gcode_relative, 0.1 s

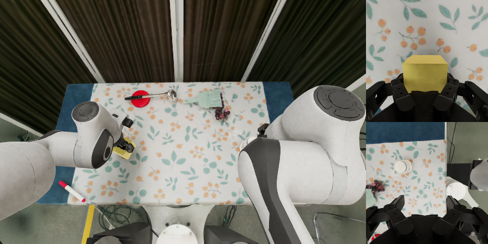R 327 -250 299, -2 2 -100, -100 3 2, 85. L 407 234 88, 0 0 -100, -40 -91 0, 67. Camera 186 -39 882, 39 3 -92, 4 -100 -1

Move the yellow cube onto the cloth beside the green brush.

T2 G91 G1 X0.0 Y0.0 Z0.0 A0.0 B0.0 C0.0 S27.0
